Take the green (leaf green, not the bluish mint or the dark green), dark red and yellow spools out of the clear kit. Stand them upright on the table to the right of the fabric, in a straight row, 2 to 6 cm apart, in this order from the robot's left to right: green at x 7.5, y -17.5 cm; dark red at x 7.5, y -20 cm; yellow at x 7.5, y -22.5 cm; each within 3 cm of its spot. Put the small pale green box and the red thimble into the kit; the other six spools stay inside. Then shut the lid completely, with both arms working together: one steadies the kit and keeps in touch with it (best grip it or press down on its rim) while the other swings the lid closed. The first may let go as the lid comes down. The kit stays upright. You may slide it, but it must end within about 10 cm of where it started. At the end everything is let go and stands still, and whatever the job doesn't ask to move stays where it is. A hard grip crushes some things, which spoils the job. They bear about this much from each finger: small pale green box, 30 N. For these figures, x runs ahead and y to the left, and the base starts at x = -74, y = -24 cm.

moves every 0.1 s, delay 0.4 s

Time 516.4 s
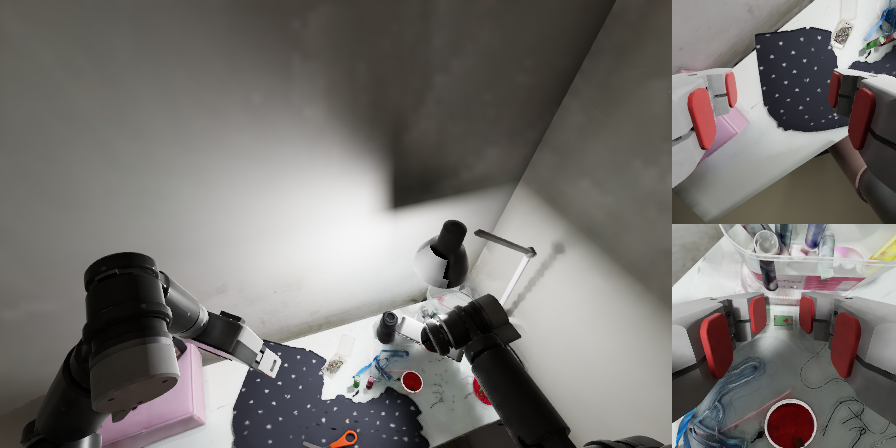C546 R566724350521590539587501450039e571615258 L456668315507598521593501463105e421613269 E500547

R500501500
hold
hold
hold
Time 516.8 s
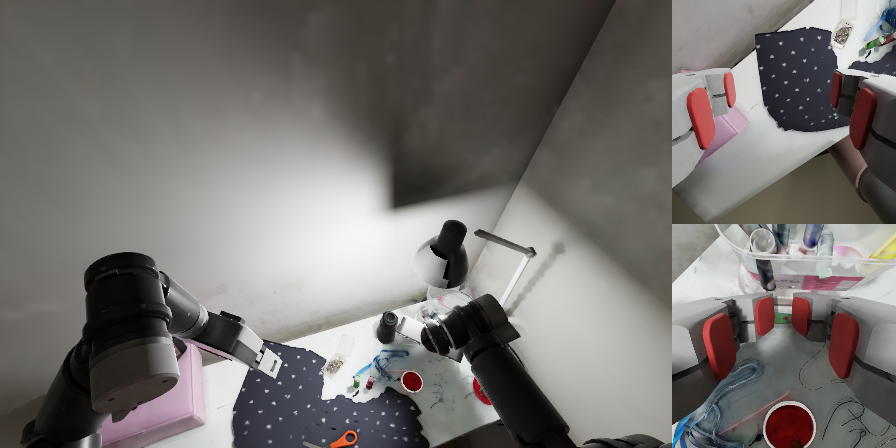C546 R566725350522590539586501449021e571615258 L456668315507598521593501463105e421613269 E500547

hold
hold
hold
hold
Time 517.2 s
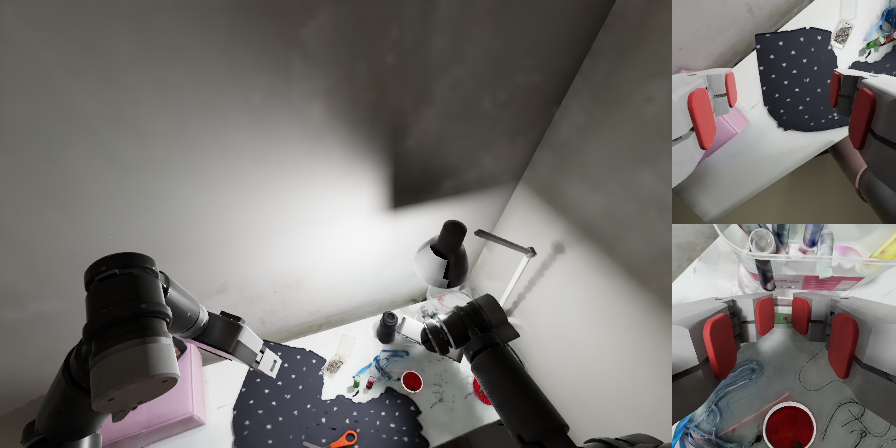C546 R566725350522590539586501449021e571615258 L456668315507598521593501463104e421613269 E500547

hold
hold
hold
hold
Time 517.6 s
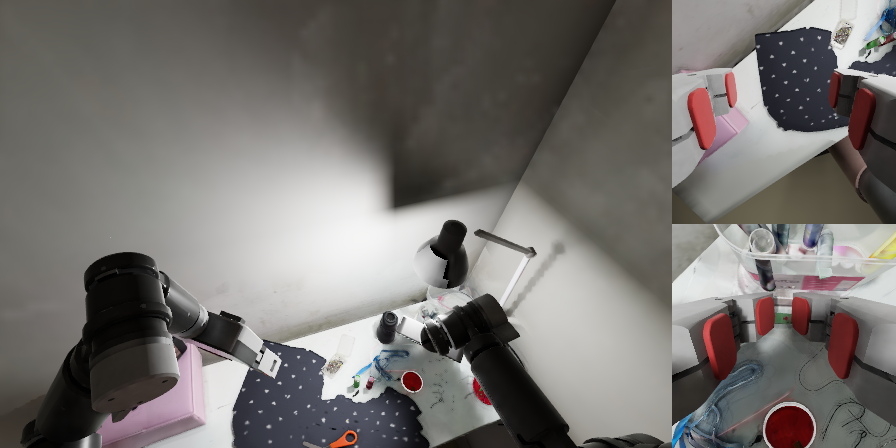C546 R566725350522590539586501449021e571615258 L456668315507598521593501463105e421613269 E500547

hold
hold
hold
hold
